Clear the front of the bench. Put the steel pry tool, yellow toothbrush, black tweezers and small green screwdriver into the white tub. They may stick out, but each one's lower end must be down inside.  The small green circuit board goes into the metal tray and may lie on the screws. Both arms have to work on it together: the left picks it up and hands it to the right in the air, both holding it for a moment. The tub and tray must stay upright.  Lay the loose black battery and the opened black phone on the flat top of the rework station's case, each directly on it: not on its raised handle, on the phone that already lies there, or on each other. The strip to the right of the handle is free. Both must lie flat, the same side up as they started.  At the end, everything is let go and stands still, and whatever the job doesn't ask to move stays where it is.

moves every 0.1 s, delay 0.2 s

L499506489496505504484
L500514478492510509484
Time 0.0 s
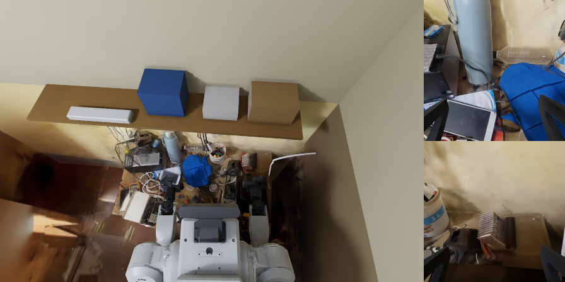C563 R563813348503535594600499496090e551804189 L440815350502536593600500497089e440803190

L497521466487514513492
L498520470489511511500
L498522462486515513500
L498528450481517512500
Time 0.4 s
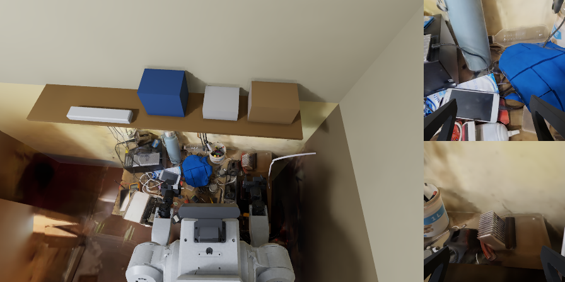C563 R563813348503535594600499496090e551804189 L439820340509548587598513483073e428799185

L495535435475518513500e434463475
L493541426471513507500e447462473
L493542425469508501500e463466476
L494537434474505499500
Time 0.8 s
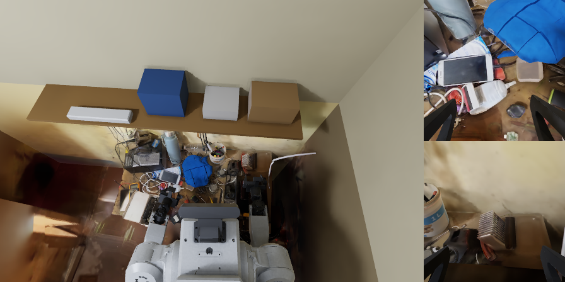C563 R563813348503535594600499496090e551804189 L437831322515571569591518462073e411790178

L497532443480504498500
L497531447484506500500
L495531447486507502500
L496527456489506502500
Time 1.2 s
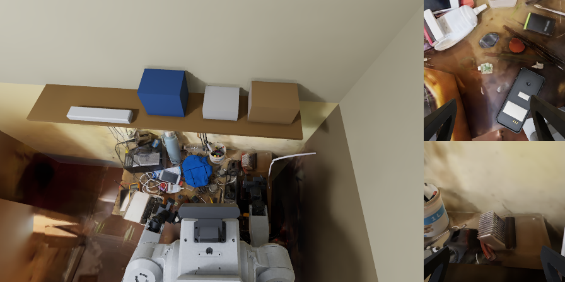C563 R563813348503535594600499496090e551804189 L435843300519587545588505453073e401779170

L498521465491505502500
L501512480495503501500
L501505492e501498497
L502502496
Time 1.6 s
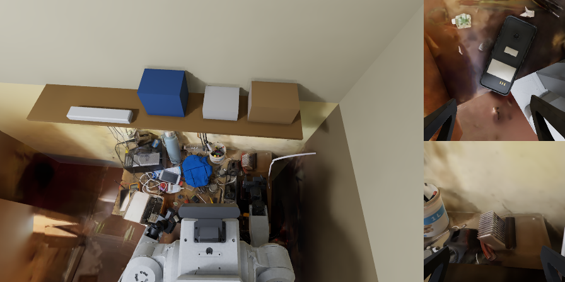C563 R563813348503535594600499496090e551804189 L433850287519592534585502447073e396773167

L503502497
L502502497
L502502497
L502501498
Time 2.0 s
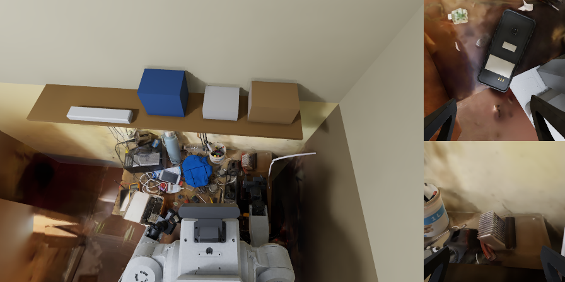C563 R563813348503535594600499496090e551804189 L433851287519592534585503447073e396772167

L501501498
hold
R488497497499495501483 L504514502
R477495493499490502483 L508527505499501499500
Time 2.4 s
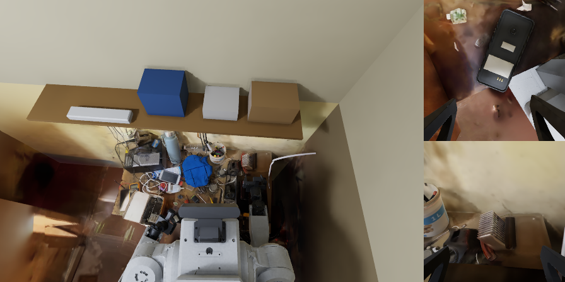C563 R563813348503535594600499496090e552804189 L433851286519592534585502447073e396773167

R457490487498482504492 L511534509
R444489481496477505500 L507531513
R437490479496473503500 L505523512
R439492480497472501500 L504516508
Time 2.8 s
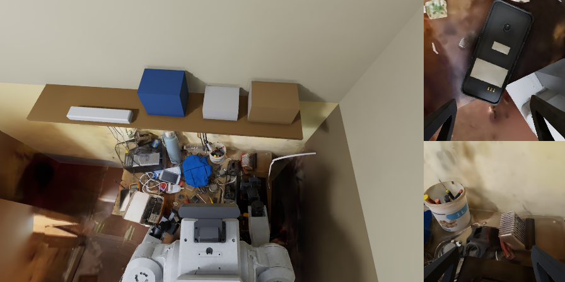C563 R547810344481537591598506519072e559803187 L437863288521593531584499446073e398778170

R440500480499470499500 L501511507
R441504482500470497500 L502510504
R442510484502470494500 L500505503500501500460
R442513485504469492500 L500502503501501500460
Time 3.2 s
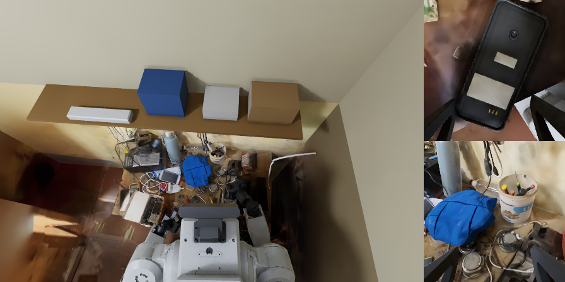C563 R520809335445539574582509557072e574803191 L438868289521593531584499446073e400781173

R456511489504475493500 L506494507500503500460
R470507495503481495500 L509487512500505501460
R487503500502491497500 L518470527500510501460
R496501502501497499500 L522456541501513501460
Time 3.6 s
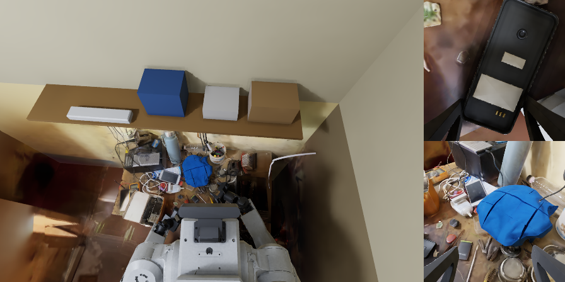C563 R500814329425542551557501582072e587804203 L439867291520593530583500444059e398783177

L523448552504518503490
L521449555505521504490
L528452551504528505490e508535558
L539451551502536503490e477524584
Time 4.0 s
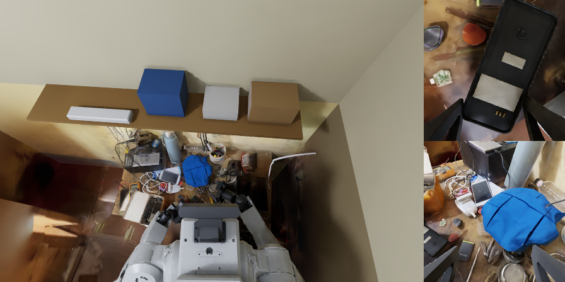C563 R498814330424542549554500584072e589804207 L445852305522593529570505428059e393789191

L532448559505542507490e457514603
L524448563507547509490e452507616
L529445567506552510490e457504632
L536441571504557510490e466501647
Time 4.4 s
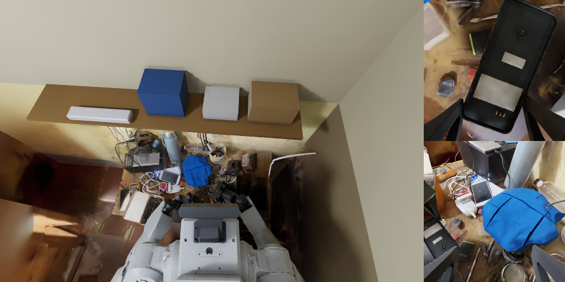C563 R498814330424542549554500584072e589804207 L457843315530593522548506412059e393796205

L539435580501556511490e478497664
L541427590500555512490e488491682
L540426590498552512490e491484682
L539425590497549513490e494475683
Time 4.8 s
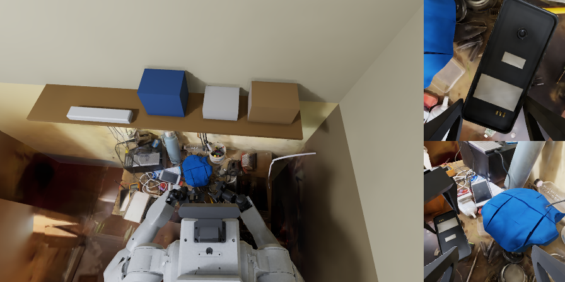C563 R498814330424542549554500584072e589804207 L465836324535592515525507403059e389798224

L531431581498544513490e494474665
L524437572499539513490e495473647
L517444564499534512490e495472629
L511450556499529512490e495473611
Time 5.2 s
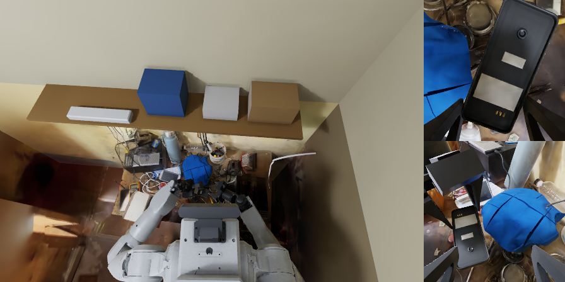C563 R498814330424542549554500584072e589804207 L473830332537593508507506400059e389798242

L506457547500524511490e496475593
L503463540500519509490e496477576
L500470532501514508490e497481558
L498477524501509506490e497485541
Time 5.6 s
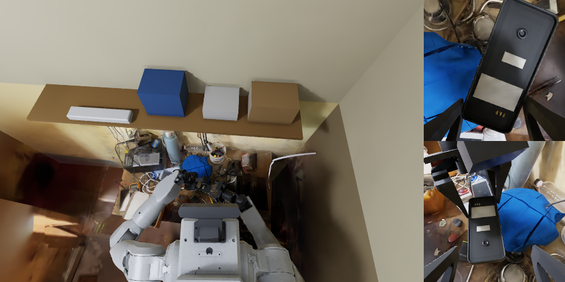C563 R498814330424542549554500584072e589804207 L476823339533595501489505401059e389796259

L497485516502505504490e497490524
L497494509
L498501501
L499502498
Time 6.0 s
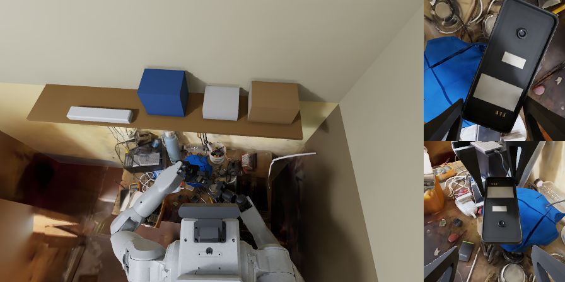C563 R498814330424542549554500584072e589804207 L476816346528596501481506402059e389792270

hold
hold
hold
hold
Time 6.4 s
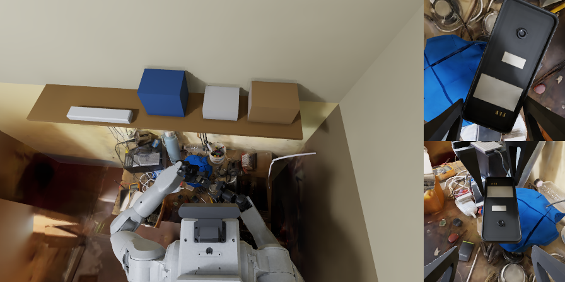C563 R498814330424542549554500584072e589804207 L476817346527596500481506402059e389792270

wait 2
R494504508
R487509516
R483510519
R481505519502500501500
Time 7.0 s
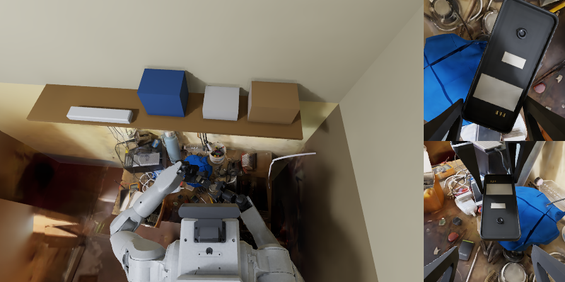C563 R497817331424544548554501584072e587805208 L476817346527596500481506402059e388792270

R485503513
R489504510
R494500507500500500460
R497498504500500500460
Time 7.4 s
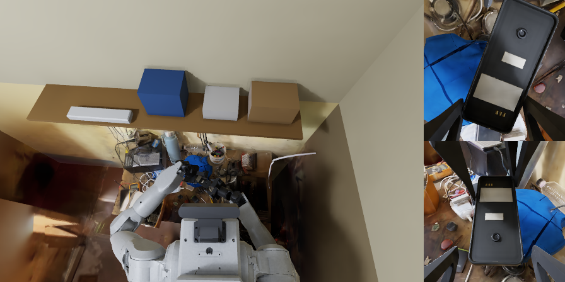C563 R492820336424543549554500584072e583808213 L476817346527596500481506402059e388792270

R499498503500500500460
R499499502500500500460
R499498502500500500460
R499498502500500500460
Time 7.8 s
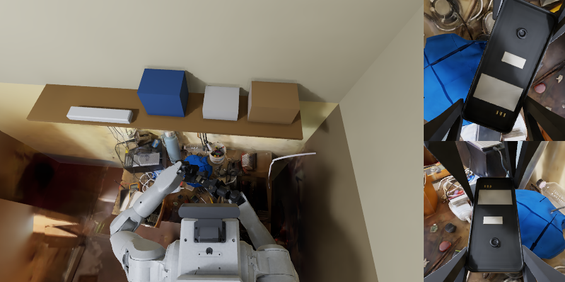C563 R491820337424543549554500584050e583808214 L476817346527596500481506402058e388792270

R499498502
R500499502
hold
hold
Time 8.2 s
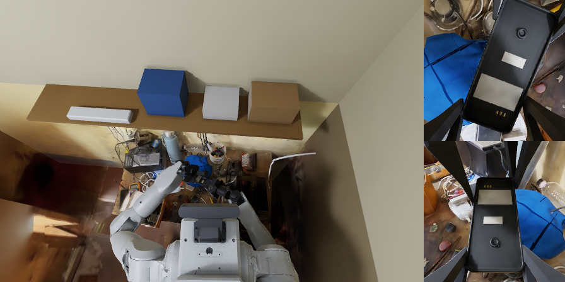C563 R491820337424543548553500585050e583808215 L475817346527596501481506402058e388792270

hold
L500498500500500500520
L499496500500500500520
L497486500500500499518e484484511
L493478501e477476516
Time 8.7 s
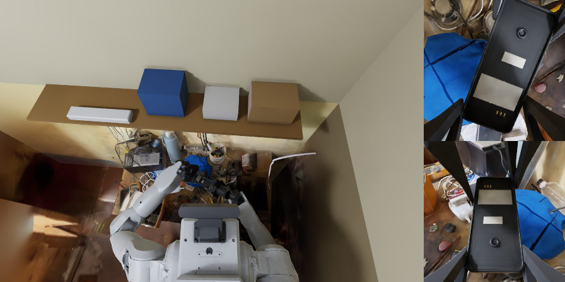C563 R491820337424543549554500584050e583808215 L476817346527596501481506402074e387790271

R515497496500507500490 L493489489502506500460
R531495494499514499490 L500505473504514498460
R540494486497518500490 L509529451501514497466e481495472
R531497484496514500490 L507527459497507499486e484493482
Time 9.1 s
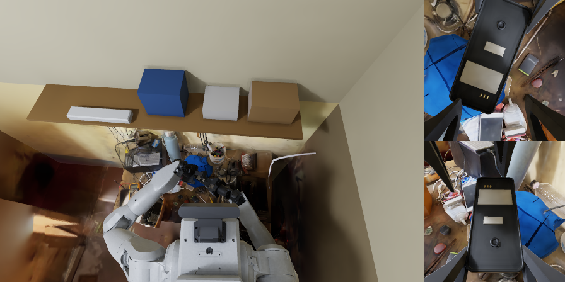C563 R497817339429543556562498579050e582807210 L474812343529596503471511405043e380786271

R541492483496519501490 L503527463498504500500
R558491484496525500490 L503522467502498499500
R572488482497530500490e473477436 L508529445498496498500
R575495475495528500490e473474437 L509534428492494499500
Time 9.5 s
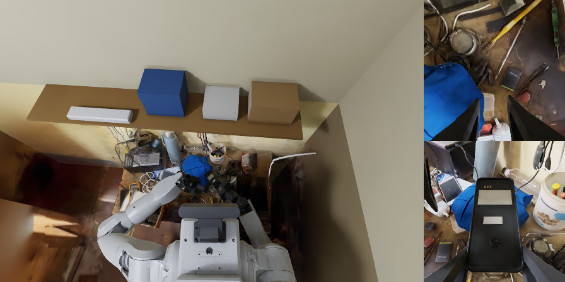C563 R514814335446545571580500560050e577803194 L478823328531595501465513407028e376785261

R580496475495527500490e472474443 L508531433494491499500
R584497478495525499490e475475452 L507531441495490499500
R578499478496522500490e477479462 L507536442495490499500
R569502481497518500490 L508544456496492500500e512511452
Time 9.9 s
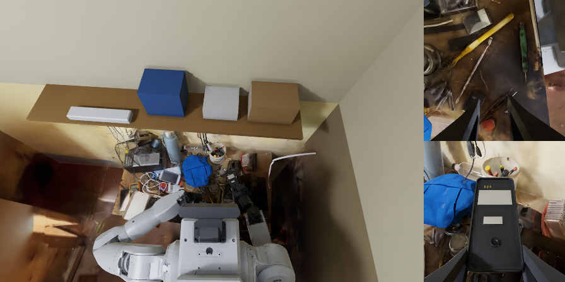C563 R543811329473549583595502530050e569796177 L482835302534594495473505404028e374788244

R564504484497515500490 L509552466496495500500e519514458
R558511486498514500490 L510546482497497500500
R555517487499513500490 L508534493
R529525489499507501490 L503514505
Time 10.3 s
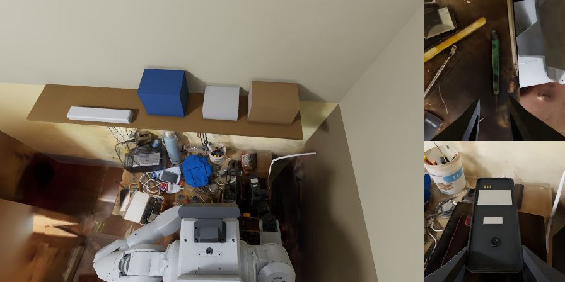C563 R572812322494552585600501506050e563791168 L484853287534594492480499402028e377790231

R508531491 L500504506
R499519496e490499498 L500500503e505503493
R498506498e491500499 L500500503e505503493
R498498499
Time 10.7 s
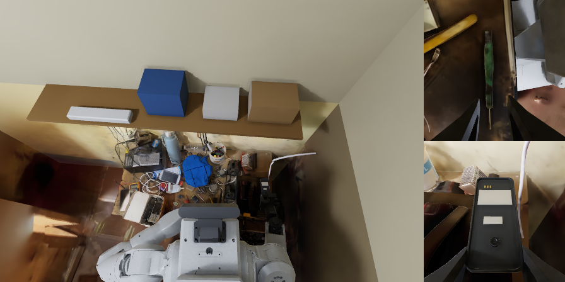C563 R579822319499553585600502499050e559790166 L485856289534594494481501402028e380792229

L502501496
hold
L499500502
hold
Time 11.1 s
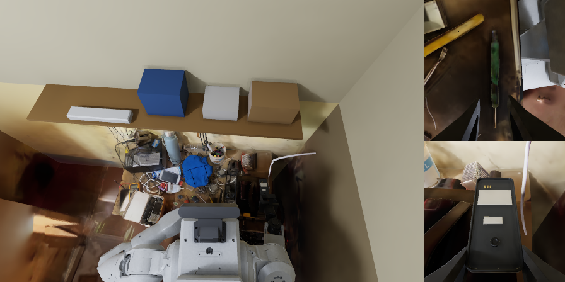C563 R579822319499553585600503499050e557790166 L485856290534594494481501402028e381793228

hold
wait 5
R498516500498500500490 L502514498
R495532500496500500490 L505529496501501499500
R497534499496501500490 L506530496
